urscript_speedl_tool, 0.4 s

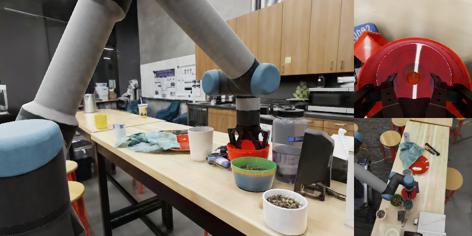R 229 246 702, 1 100 0, 79 0 -62, 51. Camera 291, -1 15 99, 100 5 0

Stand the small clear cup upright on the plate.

speedl(in_tool([0.000, 0.000, -0.059, 0.00, 0.00, 0.00]), a=5)
rq_move(104)
